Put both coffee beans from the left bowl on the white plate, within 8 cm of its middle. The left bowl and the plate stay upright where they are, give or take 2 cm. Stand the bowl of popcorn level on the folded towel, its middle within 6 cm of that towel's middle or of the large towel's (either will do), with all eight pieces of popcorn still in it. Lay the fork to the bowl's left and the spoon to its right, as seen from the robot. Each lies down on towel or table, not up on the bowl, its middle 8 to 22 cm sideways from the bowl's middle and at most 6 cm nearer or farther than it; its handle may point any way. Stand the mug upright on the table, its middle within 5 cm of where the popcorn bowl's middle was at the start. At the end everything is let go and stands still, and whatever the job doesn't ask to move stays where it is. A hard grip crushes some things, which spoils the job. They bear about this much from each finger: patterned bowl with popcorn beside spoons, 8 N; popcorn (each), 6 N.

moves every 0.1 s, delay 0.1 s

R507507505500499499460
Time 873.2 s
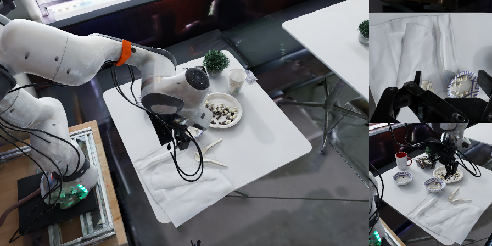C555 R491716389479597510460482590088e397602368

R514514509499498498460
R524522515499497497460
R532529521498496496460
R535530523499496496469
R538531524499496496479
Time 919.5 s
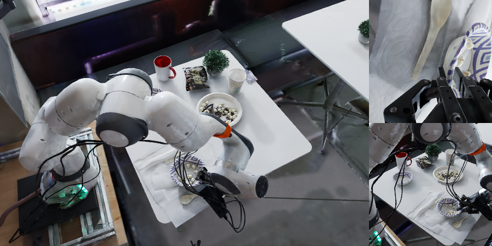C555 R517773374449576540441435548020e465639365

hold
hold
hold
hold
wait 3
R505493496
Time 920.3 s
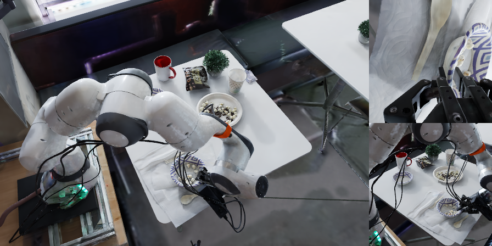C555 R517773373449576540441435548020e465639365

R511485491
R516476487
R518468485
R511456490498505502500
R504447495495511502500
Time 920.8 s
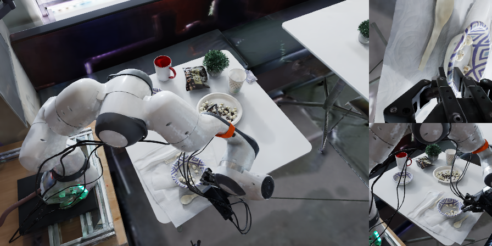C555 R523767370452578540440437549020e464637365

R492450512492516502514
R481456527491519501514
R470469541491520501512
R465482548490520500500
R463490547490518500500
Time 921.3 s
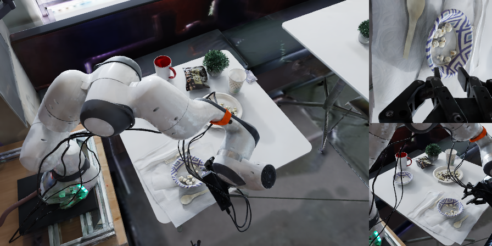C555 R523756377459582541451443566035e457628368

R462493545491518499500
R463494544491518499500
R464493541491518499500
R464492542491519499500
R465491544491519498500
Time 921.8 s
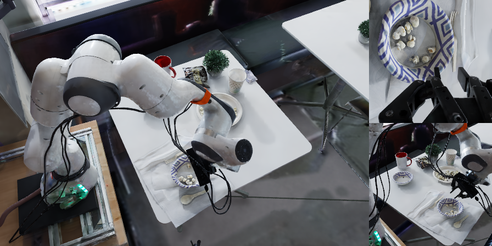C555 R514756393468586538465451580035e447619375

R466491543491518498500
R465492543491518498500
R466492542491518498500
R466493540492518498500
R467493540492518498500
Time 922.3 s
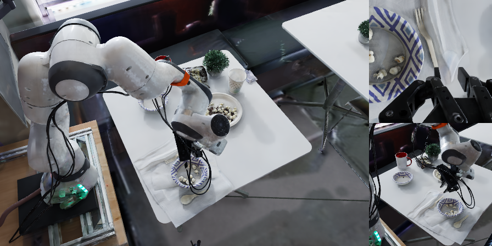C555 R506756410477591534481462590035e437613381

R467493540492519498500
R468493539492518499500
R467493539491518499500
R468494539491518498500
R469494537491518498500
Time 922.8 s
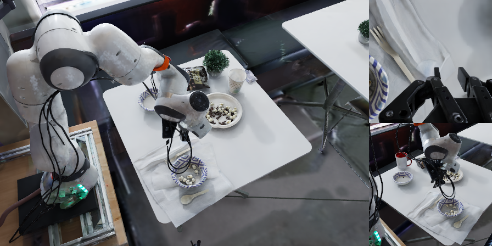C555 R498756425484594529498470596035e430610385

R468495537491518498500
R469495536491517498500
R470495533491517498500
R471495534491517498500
R471496534491517498500
